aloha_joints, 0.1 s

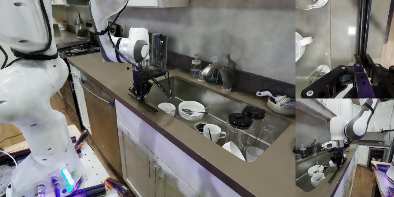R joints -40 11 56 -144 -21 149 -56, 435 143 28, -1 -2 -100, -100 -1 1, 12. Camera -17 -506 467, 53 70 -48, 79 -61 -1
[-0.704, 0.196, 0.983, -2.519, -0.369, 2.603, -0.975, 0.14]

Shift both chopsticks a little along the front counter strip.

[-0.646, 0.252, 0.914, -2.511, -0.464, 2.636, -0.894, 0.00]
